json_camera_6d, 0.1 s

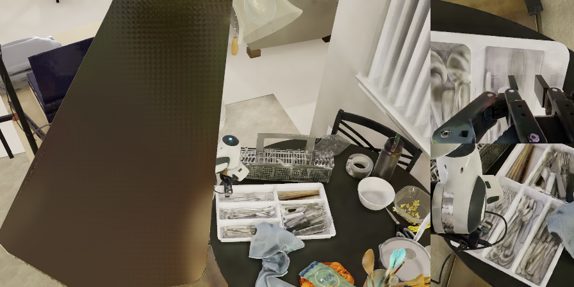R 53 224 2033, -3 69 72, -13 -72 68, 26. Camera 1668, 0 -69 -72
{"arm": {"position": [0.053, 0.224, 2.033], "rotation": [-0.991, 0.077, -0.111, -0.132, -0.718, 0.683], "gripper": 0.026}}

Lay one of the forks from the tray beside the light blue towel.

{"arm": {"position": [0.061, 0.243, 2.049], "rotation": [-0.990, 0.102, -0.099, -0.142, -0.716, 0.684], "gripper": 0.026}}
